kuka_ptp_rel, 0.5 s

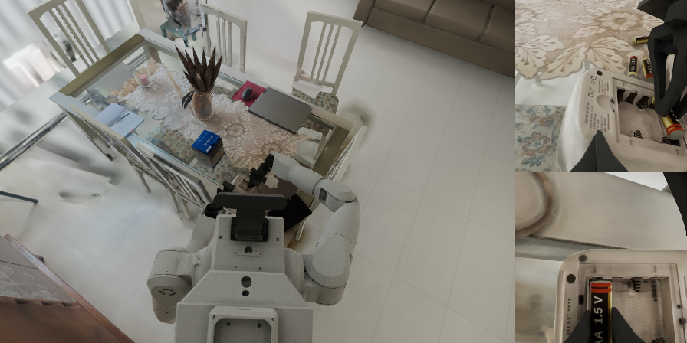R joints -58 -27 88 67 -5 39 62, 535 26 54, -41 55 -73, 44 82 37, 14. L joints -17 14 -11 -106 5 17 13, 516 113 79, 84 -43 -34, -46 -89 0, 0. Camera -101 -11 1387, 48 0 -88, 3 -100 2

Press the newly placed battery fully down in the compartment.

R: GRIP(28.9)
L: PTP_REL {A1 0.00, A2 0.01, A3 0.01, A4 -0.11, A5 0.01, A6 0.10, A7 0.00}
